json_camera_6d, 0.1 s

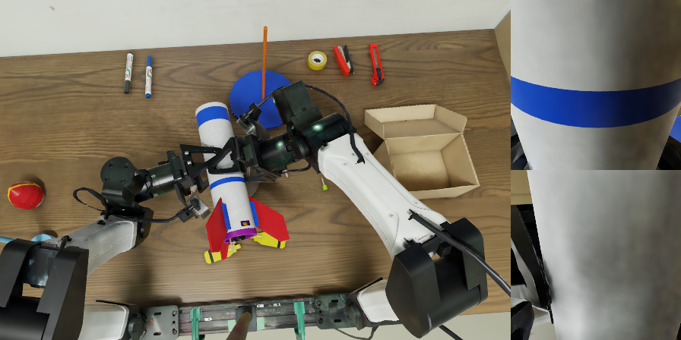R -55 4 652, -87 34 37, 45 19 88, 84. L -72 -19 672, 94 -31 11, 0 34 94, 69. Camera 835, 0 -34 -94
{"right": {"position": [-0.055, 0.004, 0.652], "rotation": [-0.225, -0.923, 0.311, 0.446, 0.186, 0.875], "gripper": 0.084}, "left": {"position": [-0.072, -0.019, 0.672], "rotation": [0.332, 0.886, -0.323, 0.000, 0.342, 0.940], "gripper": 0.069}}

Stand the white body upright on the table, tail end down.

{"right": {"position": [-0.055, 0.014, 0.659], "rotation": [-0.223, -0.916, 0.334, 0.469, 0.199, 0.860], "gripper": 0.084}, "left": {"position": [-0.072, -0.019, 0.672], "rotation": [0.333, 0.886, -0.323, 0.000, 0.342, 0.940], "gripper": 0.028}}
